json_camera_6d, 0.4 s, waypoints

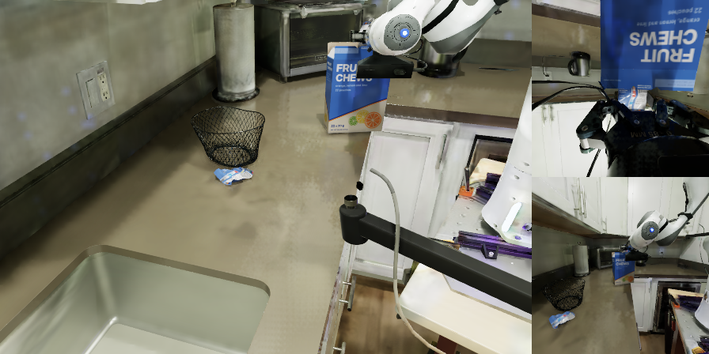R 291 -384 1157, 7 -29 96, -100 -1 6, 65. Camera 540, 0 -86 -52
{"arm": {"position": [0.291, -0.384, 1.157], "rotation": [0.005, 0.958, 0.287, -0.998, -0.014, 0.065], "gripper": 0.065}}

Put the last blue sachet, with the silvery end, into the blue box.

{"arm": {"position": [0.292, -0.386, 1.155], "rotation": [-0.021, 0.952, 0.304, -0.997, -0.041, 0.060], "gripper": 0.088}}
